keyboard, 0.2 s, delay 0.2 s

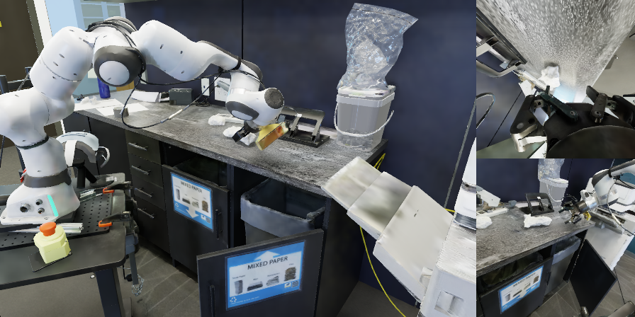R 28 407 1232, -24 59 77, -75 39 -53, 88. Camera 493, 0 39 92, 100 0 0

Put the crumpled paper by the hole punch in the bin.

> d2 r2 w7 q1 l1 x1
